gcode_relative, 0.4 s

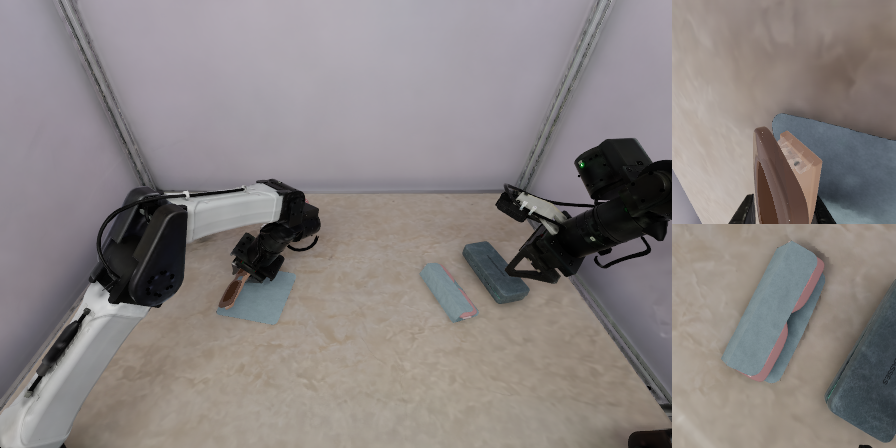R 296 -316 172, 35 37 -86, 71 -70 -1, 59. L 390 214 29, 11 58 -81, -21 -78 -59, 28. Camera -87 3 579, 76 0 -64, 0 -100 0

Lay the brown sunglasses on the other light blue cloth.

T2 G91 G1 X0.3 Y-0.3 Z0.2 A0.0 B0.0 C0.0 S23.2
